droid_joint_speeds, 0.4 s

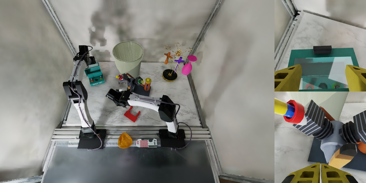R joints 69 113 94 -43 56 55, 301 65 200, 87 -6 -50, -6 -100 2, 0. L joints 6 120 115 -42 -9 -9, 562 385 217, 66 22 -72, 32 -95 0, 54. Camera -172 -11 952, 51 -2 -86, 0 -100 2

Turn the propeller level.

[-0.11, -0.16, -0.20, 0.16, -0.07, -0.17, 1.00, 0.00, 0.13, 0.05, 0.08, -0.01, -0.02, 0.41]
